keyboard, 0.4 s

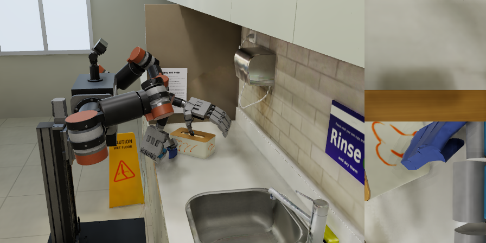R -70 772 1706, 40 31 86, 79 -60 -15, 0, tips -98 -78 126, -87 -93 122, -50 -86 89, -26 -103 87. L 108 726 1839, 9 92 39, 99 -12 5, 143, tips -104 37 147, -157 205 126, -125 219 128, -95 235 127. Camera 840, 0 34 94, 100 0 0

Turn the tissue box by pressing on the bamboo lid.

R> d8 w5 i3 e5 l1
